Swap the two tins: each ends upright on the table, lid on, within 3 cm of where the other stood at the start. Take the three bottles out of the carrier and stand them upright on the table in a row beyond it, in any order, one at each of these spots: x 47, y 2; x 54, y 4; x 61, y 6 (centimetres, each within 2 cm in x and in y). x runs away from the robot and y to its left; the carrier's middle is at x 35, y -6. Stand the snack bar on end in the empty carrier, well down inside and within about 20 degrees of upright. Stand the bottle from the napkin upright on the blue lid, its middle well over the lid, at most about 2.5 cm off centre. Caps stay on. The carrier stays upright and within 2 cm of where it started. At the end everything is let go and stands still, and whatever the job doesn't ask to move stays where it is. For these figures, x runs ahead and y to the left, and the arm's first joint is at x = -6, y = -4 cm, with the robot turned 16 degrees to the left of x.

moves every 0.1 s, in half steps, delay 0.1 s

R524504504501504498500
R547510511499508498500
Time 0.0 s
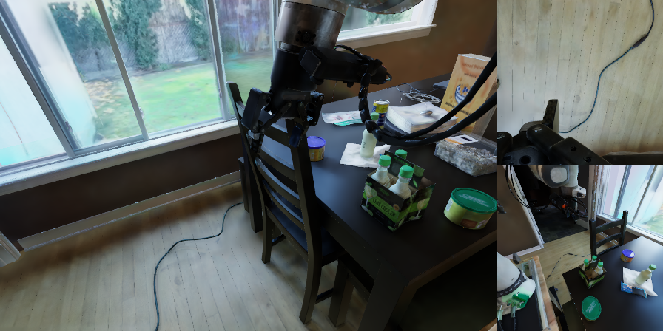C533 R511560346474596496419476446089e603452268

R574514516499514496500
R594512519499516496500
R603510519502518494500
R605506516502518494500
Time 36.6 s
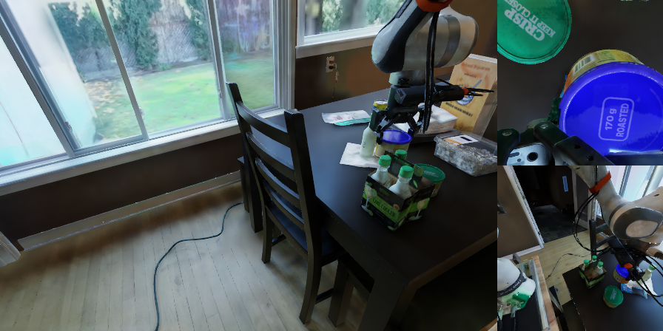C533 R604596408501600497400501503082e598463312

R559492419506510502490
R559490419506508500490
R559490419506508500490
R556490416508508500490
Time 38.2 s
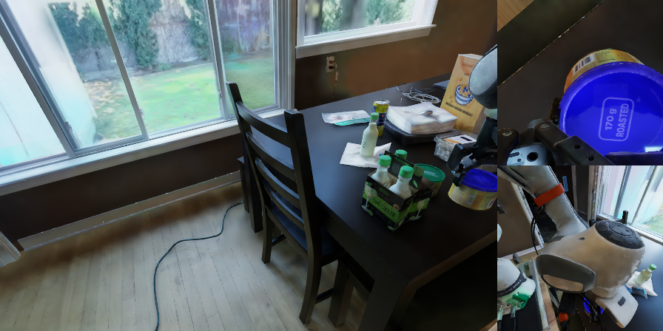C533 R631604364500600497403500523082e610454290

R507552496506510500490
R507546498505506497490
R504542501
R499536504
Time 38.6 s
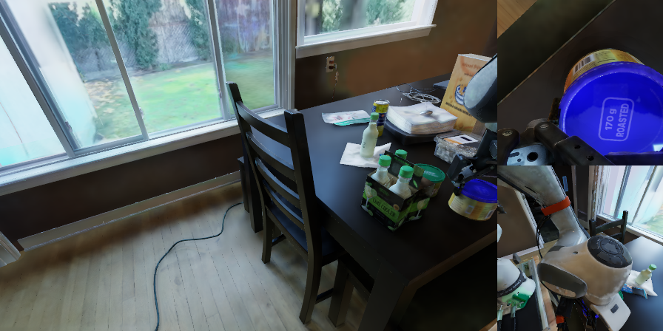C533 R633611362500600498404500528082e609456296

R498532506
R500528506
R502526507504500499490
R504524507
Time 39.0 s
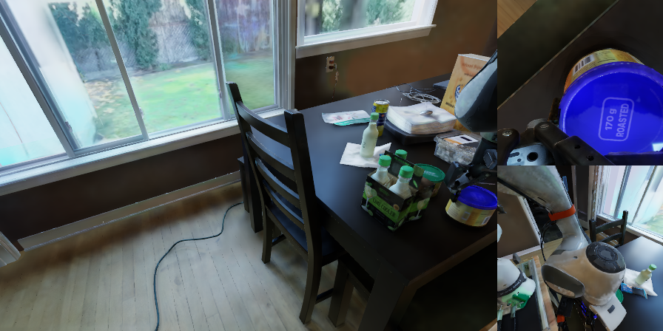C533 R632615362500600498404500528082e608457300

R506522508
R508518508
R508512508505502497490
R508508508505502497490
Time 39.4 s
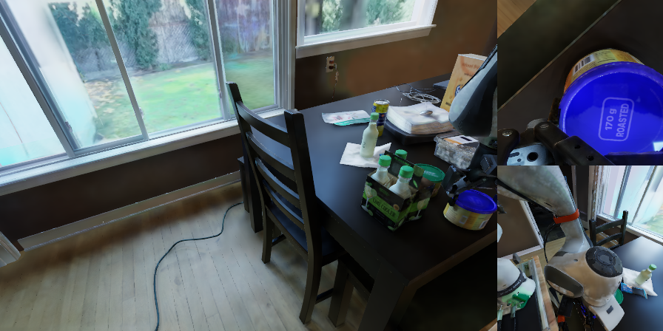C533 R631618362499600497404500529082e607458303

R508506508505500497490
R508506508505500497490
R508506508505500497490
R507506506
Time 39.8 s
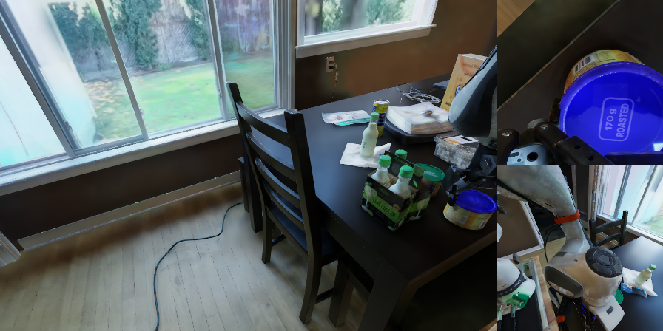C533 R632618362500600499404500529082e607458304

R505506503
R504504501
R502504499
R502504499
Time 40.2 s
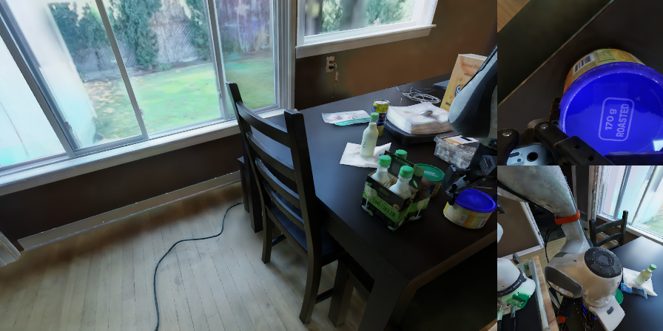C533 R632618363500600500404500529082e608459304

R502504499
R502504499
R502504499
R502504499
R502504499
R502504499
R502504499
R502504499500500500514
R502504499500500500506
R502504499500500500506
R499504496
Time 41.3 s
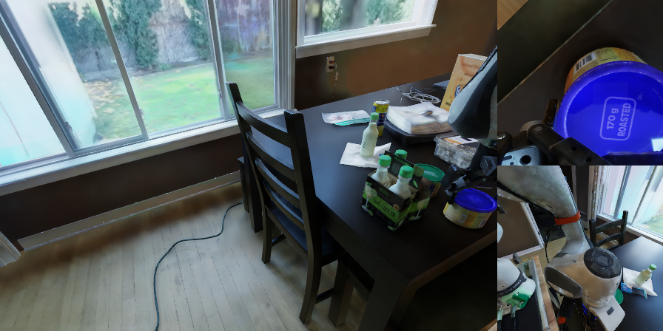C533 R633618363500600500404500529089e608459304

R496498499
R496496501
R498494501
R496494499
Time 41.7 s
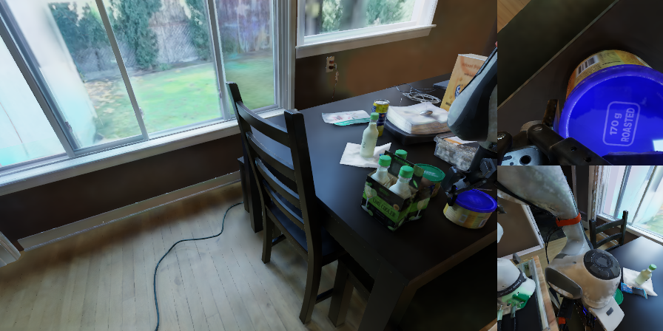C533 R633619363501600500404501529089e608459305

R496494499
R497494497
R497468497
R497440497
R493416511499498502500
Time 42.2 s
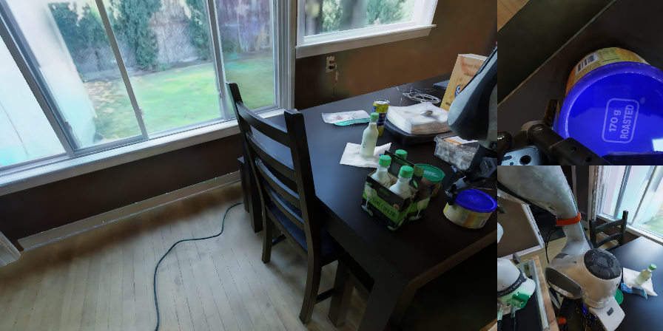C533 R633617363501600500404501528089e608458303

R487402525499498502500
R477414546500498500500
R475432562500496500500
R473456571
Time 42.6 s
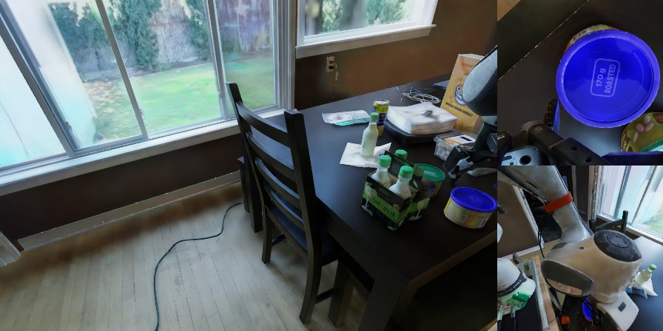C533 R632604370499600501403499525089e609455294

R475474576497496497500
R476486581495496497500
R477496587495496497500
R476504591494496498500
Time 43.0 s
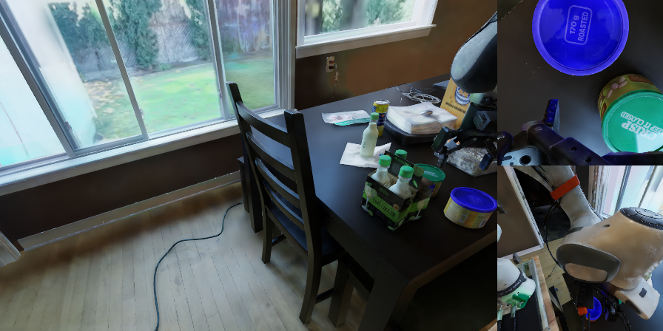C533 R629599381499600503402499521089e608455295

R477510591494494498500
R484514566494496498500
R488520559493494496500
R488522553495494497500
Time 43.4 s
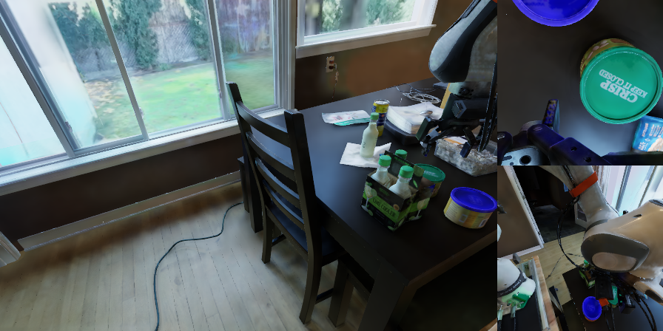C533 R626598392499600502402499519089e606458302

R486522550494494498500
R489520542494496498500
R491524533494496498500
R493528525
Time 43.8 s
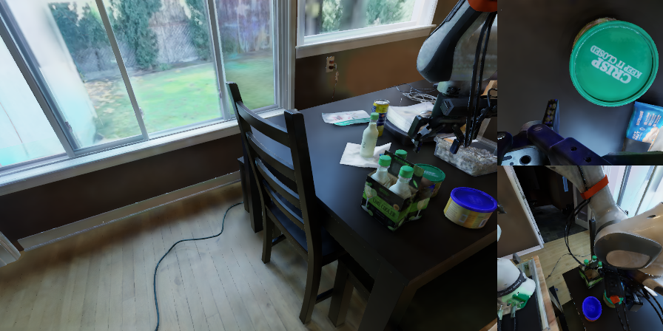C533 R625599398499600502401499517089e605460307

R493530519
R494530515
R496530515
R496528515497498497500
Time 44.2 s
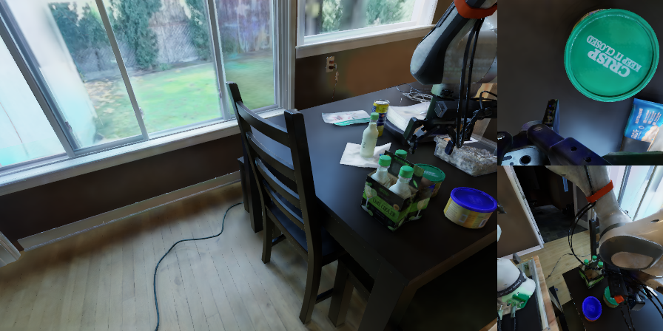C533 R624602400499600501401499516089e604462311

R496526515
R497522512
R497518510
R500514508
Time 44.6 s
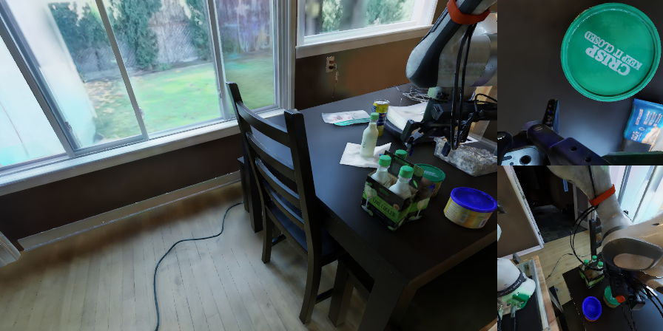C533 R624604401500600500401500515089e603463313

R500512506
R498512506
R499512504
R499510504
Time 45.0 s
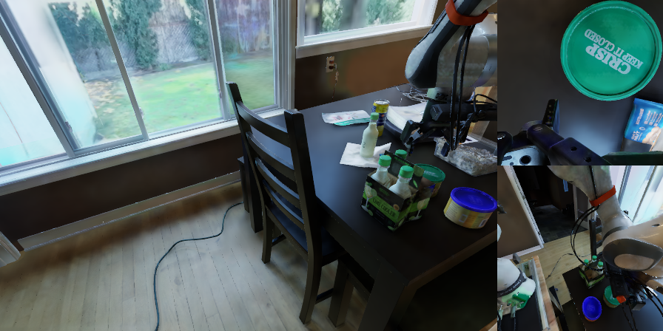C533 R624604402500600500401500515089e603464314

R499508504
R497504503
hold
hold
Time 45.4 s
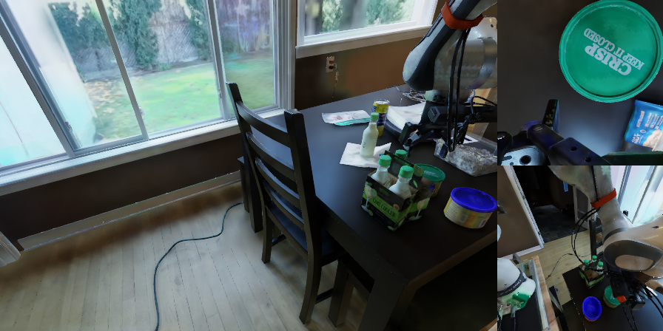C533 R623606402500600499401500514089e602465315

R502498499
R504498499
R504498499
hold
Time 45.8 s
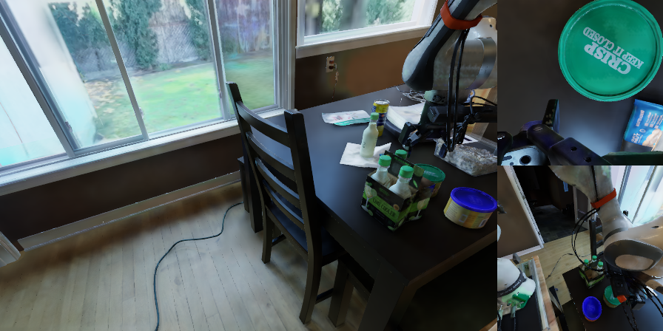C533 R624606402501600499401501515089e602465315

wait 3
R499518498
R499536496
R498554493
R496566491
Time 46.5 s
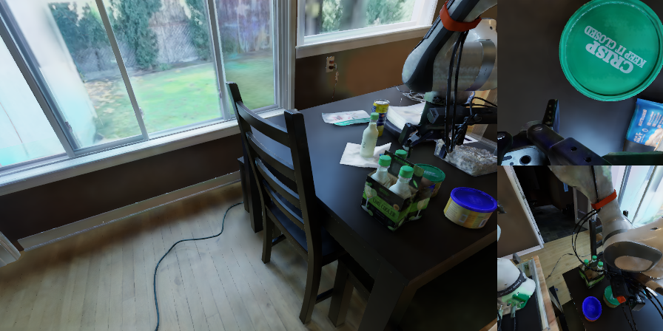C533 R624608403501600500401501516089e602466317

R492558475
R491546462
R490528452
R490516445501494502500
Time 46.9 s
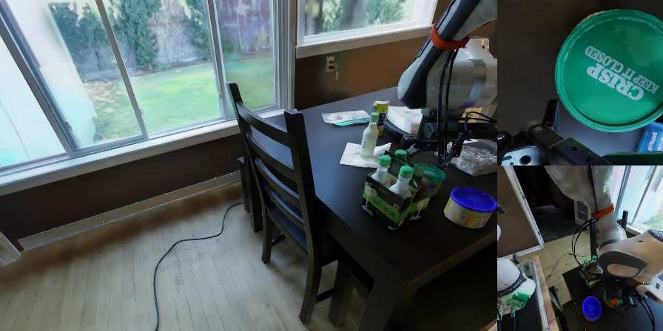C533 R623616399502600499401502517089e601468320

R490506452501494504500
R488498460501496504500
R489490472501496504500
R489488480
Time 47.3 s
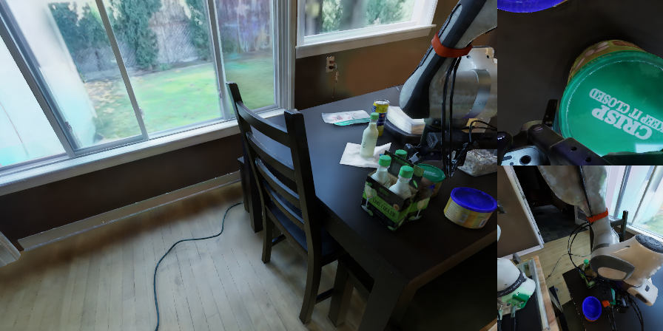C533 R623619394502600499401502516089e601468319

R491488487501496504482
R490488489501496502482
R492490490501496502485
R492492490501496502488
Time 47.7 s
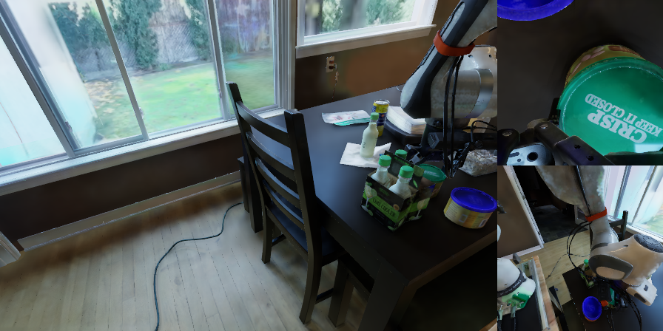C533 R623618393502600499401502516082e601467318

R492492492501496502488
R495492495501498502488
R499492498
R504492501
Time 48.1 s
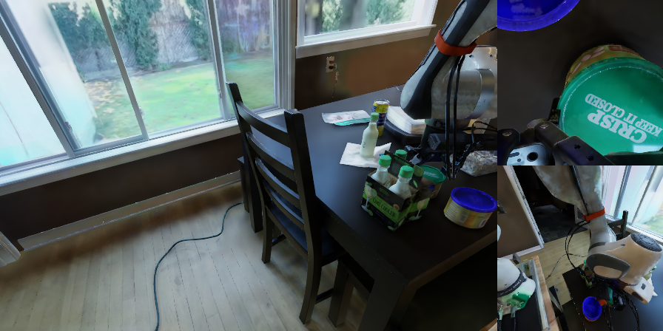C533 R621618392501600499401501514082e601466317

R505496503
R503498503
R501486502
R498472501
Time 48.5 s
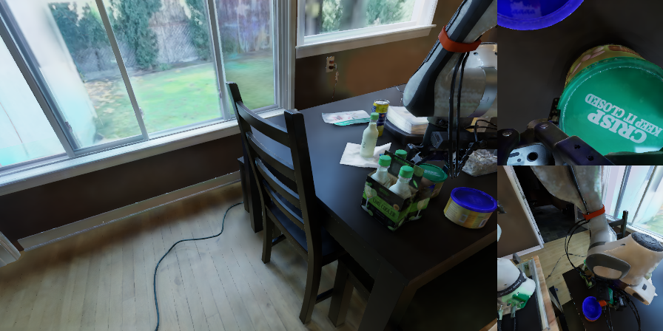C533 R622616392500600500401500515082e602465316

R498456501
R499446498
R500456492
R501472488
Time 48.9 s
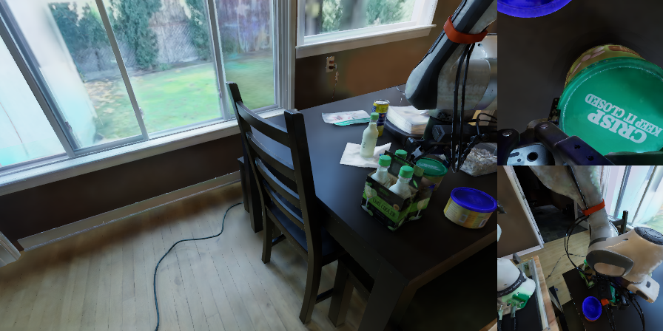C533 R622612394499600502401499514082e603464314

R499488487494502498490
R499498487495502497490
R501502490493502496490
R500500492495502497490
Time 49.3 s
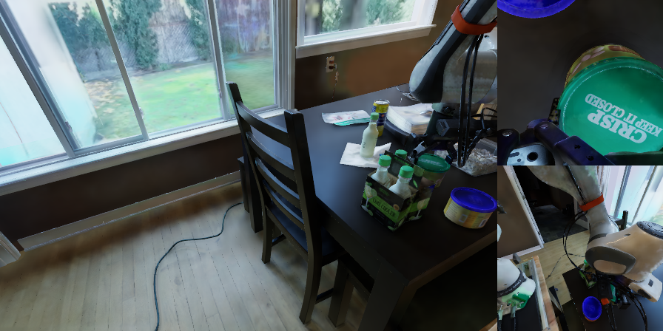C533 R622609393499600502401499513082e603462311

R499500496495502497490
hold
hold
R501498504
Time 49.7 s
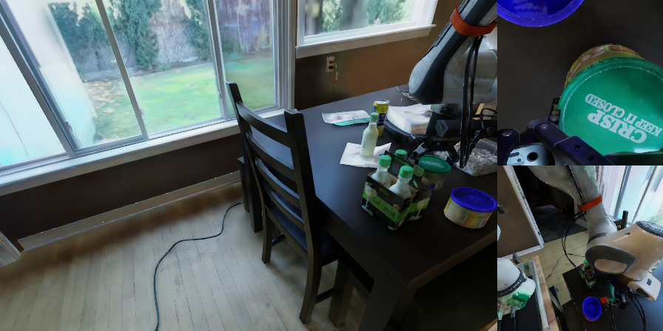C533 R622609392500600500401500514082e603462311

R503498505
R503498505
R503500505
hold
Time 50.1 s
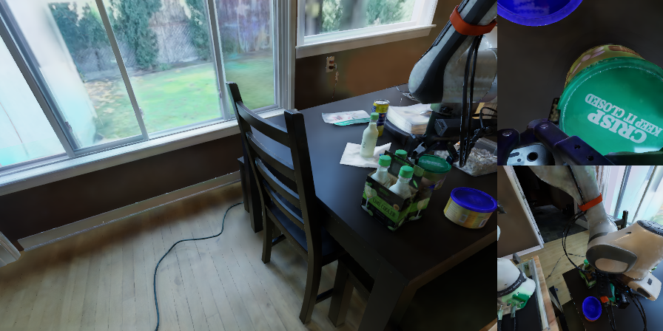C533 R622609392501600500401501514082e602462311

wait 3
R486492513500498500490
R470482525500494500490
R449482544500492500490
R433488557500490500490
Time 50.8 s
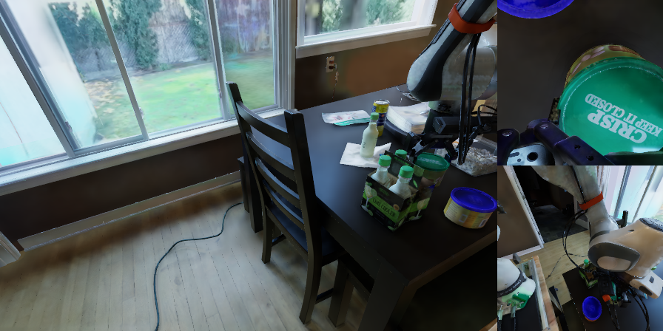C533 R620607395501600500401501512082e602462311

R425496563499488502490
R427506565500488500490
R430514568500488500490
R430518568500490500490
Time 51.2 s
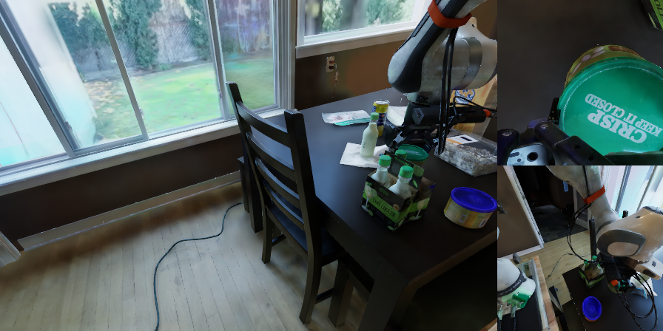C533 R609604403500600500400500506082e599464313

R430518568498490499490
R427518570498490499490
R427516571498490499490
R427516571500490500490
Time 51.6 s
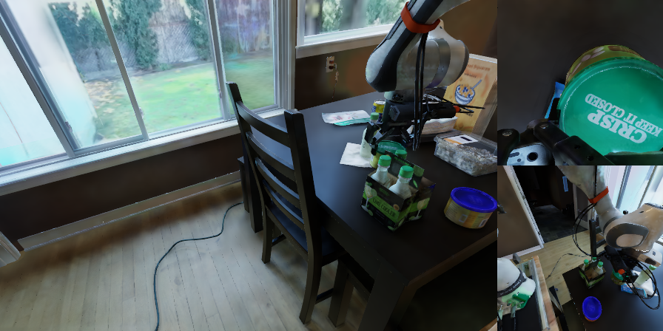C533 R600605411500600500400500500082e595467318

R427516571500488500490
R429518572500488500490
R429518572498488499490
R429518572498490499490
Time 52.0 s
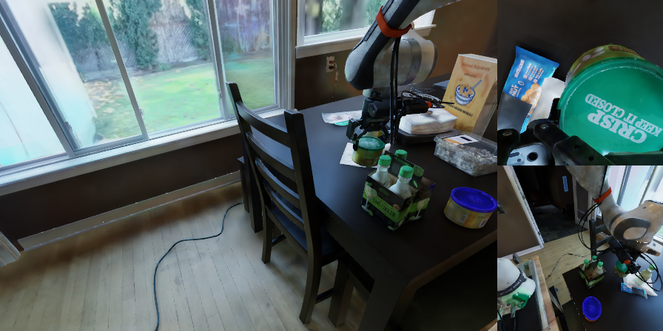C533 R589605420500600500400500494082e592472323

R427518571498490499490
R426520573500490500490
R426520573500488500490
R426522573500488500490
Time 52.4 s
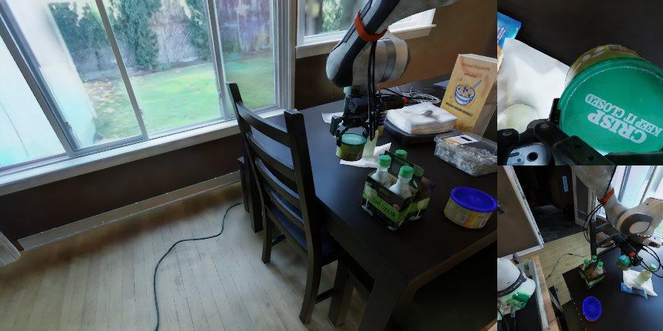C533 R577605430500600500401500488082e587478329

R426522573498488499490
R424522575498488499490
R424526575500488500490
R424530575500490500490
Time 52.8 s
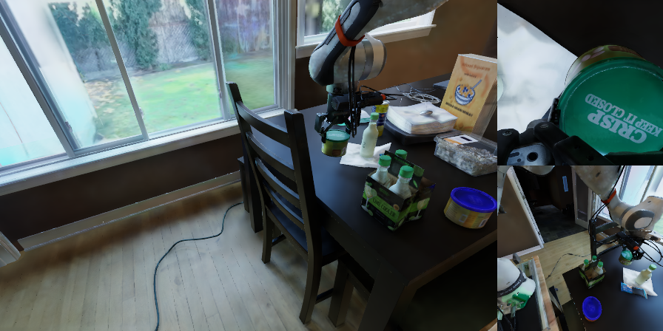C533 R567605439501600500402501481082e584485334

R445530558499492502490
R453538552499494502490
R459542545499494502490
R462542542499494502490
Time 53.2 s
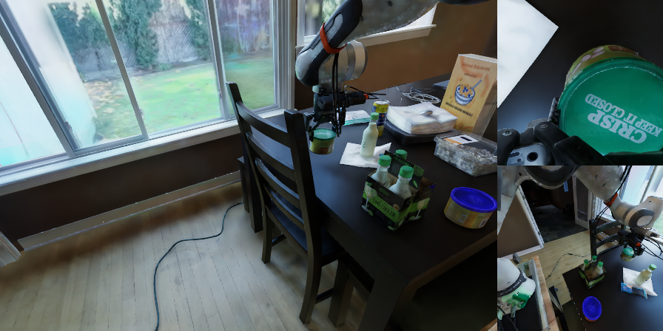C533 R560608445501600500403501478082e582493338

R466538534499494502490
R474538528
R480538520
R486538515
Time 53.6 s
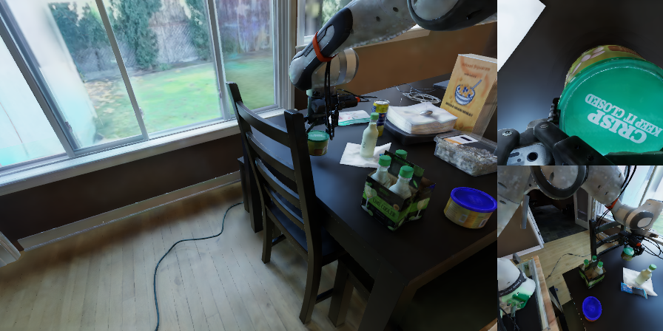C533 R557611450501600500403501476082e580499341

R489538511499496502490
R489536510
R487536509
R487536509
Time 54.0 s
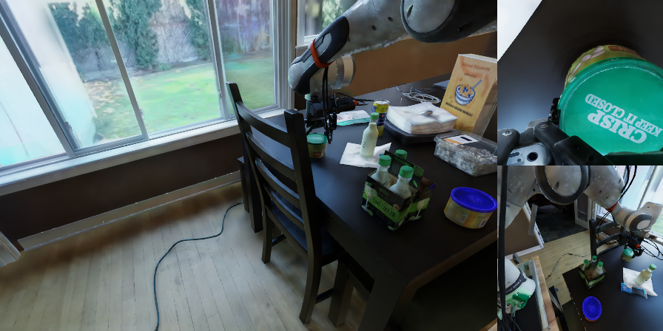C533 R556615450501600500403501475082e580502342

R487530509
R490524508
R492518508
R492516506
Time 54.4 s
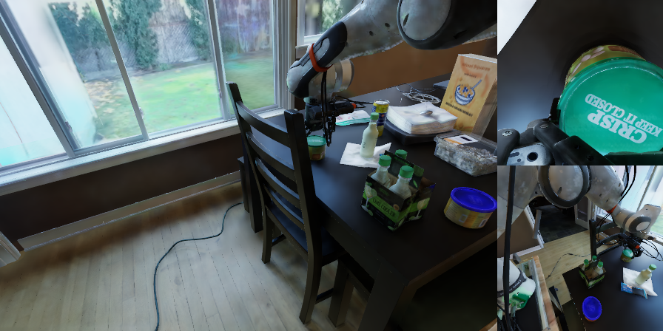C533 R556617451502600500403501475082e579504343

R492516506
R493516504
R493516504
R495512505
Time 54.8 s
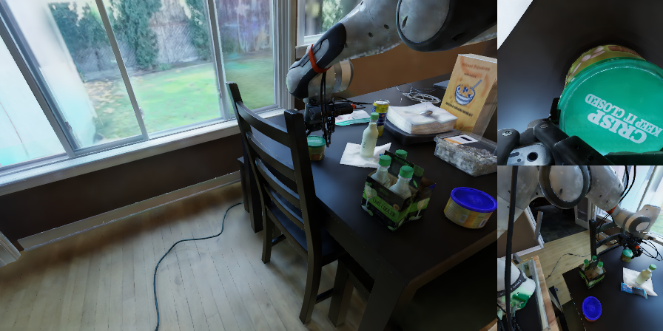C533 R555617451501600500403501475082e579504343

R498506506
R500504506
R501504502
hold
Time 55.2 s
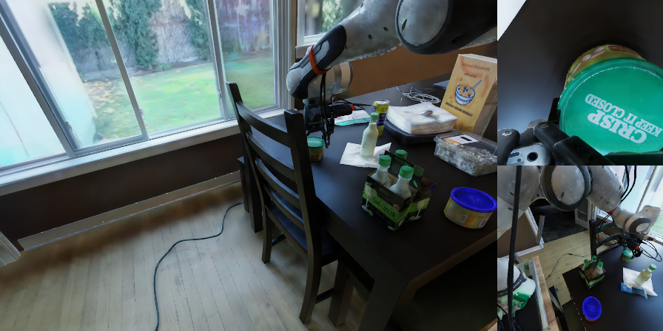C533 R555618451500600500403500474082e580505344

hold
hold
hold
hold
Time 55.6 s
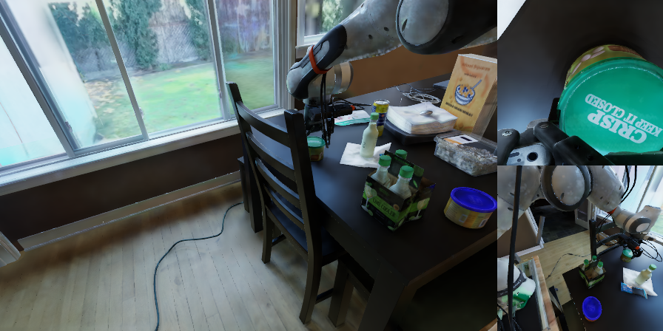C533 R555618452500600500403500474082e580506344

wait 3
R501504498
R501504498500500500514
R501504498500500500506
R501504498500500500506
hold
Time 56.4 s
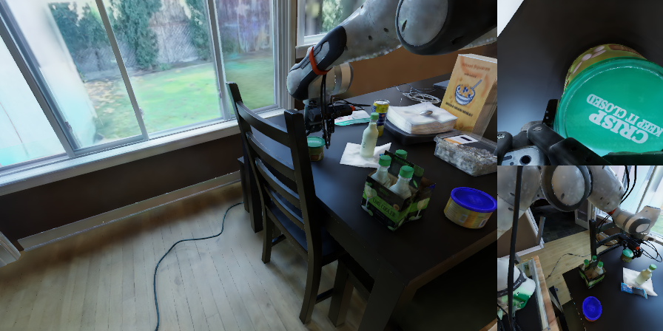C533 R555620452500600501404500474089e580506344

R499492496
R499486498
R499484498
R499484498
R499486498
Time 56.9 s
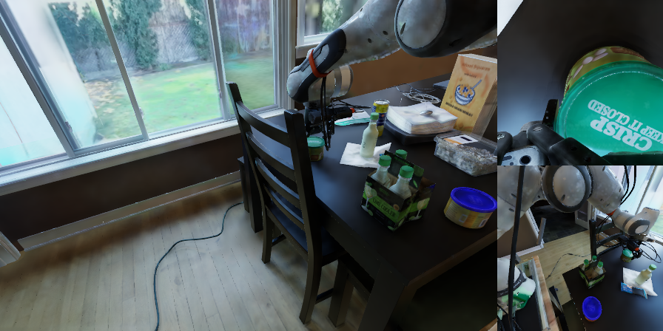C533 R555620452500600501404500474089e580506344

R499492496
R500468494
R500446492
R507424483496484499495
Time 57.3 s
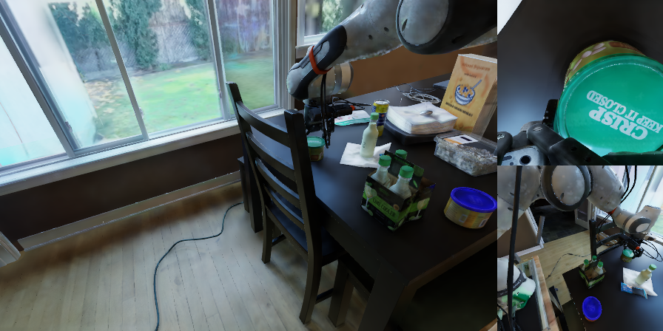C533 R554616452500600501404500474089e580504343

R514410473496470499495
R525418453499458498491
R537430433499452498494
R545446417497448497490
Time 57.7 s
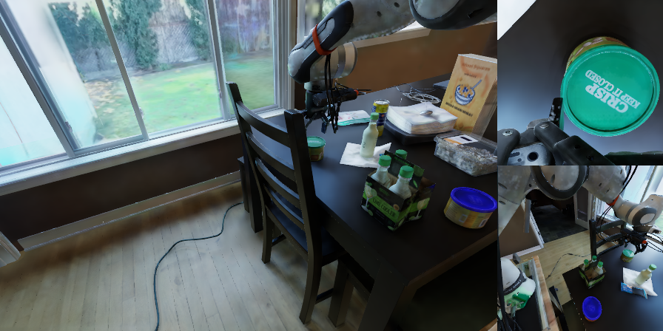C533 R556603449499600501409499458078e582495339

R547454409499446498494
R548460407501446498490
R548464407502444499494
R548464405502444499490
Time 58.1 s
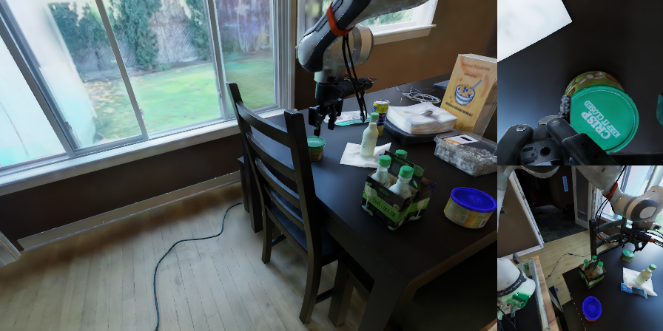C533 R562597438499600498424498435065e586483332

R548464407504444499495
R548462407504444499490
R547462409504444499495
R549462412506444500488
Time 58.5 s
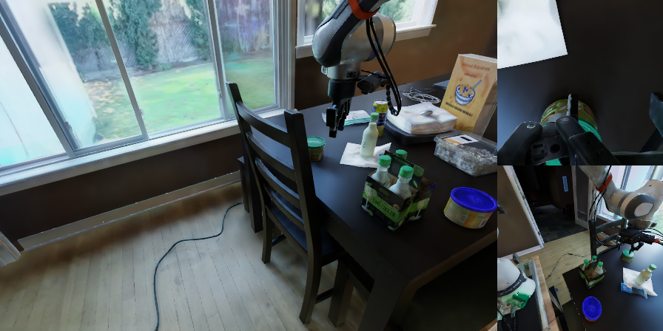C533 R569592426499600497445497417055e591472323

R548462414506444500494
R548462415506444500489
R548460415507446498495
R547460417507446498495
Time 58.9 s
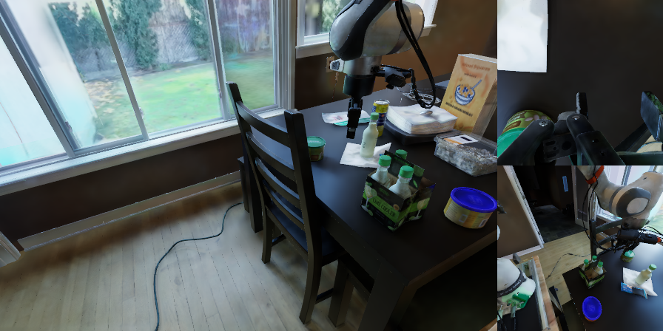C533 R575587413499600497469497405043e595464312

R547460419507444498500
R547460419506444500500
R548460422508444500500
R548460422509446498500
